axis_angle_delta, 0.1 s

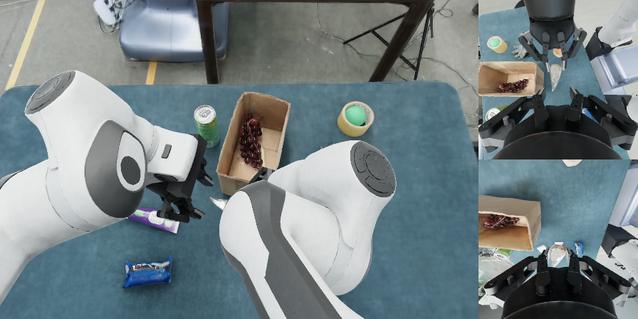R 417 -12 231, 6 43 -90, -100 8 -2, 35. L 427 72 270, -8 -43 -90, -98 18 0, 54. Camera 255 -7 871, 39 2 -92, 6 -100 0

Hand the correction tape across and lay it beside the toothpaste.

right position: -0.4 1.0 -0.5; rotation: -0.16 0.45 0.88 3.0; gripper: 0.0
left position: 0.0 0.0 0.0; gripper: 5.4
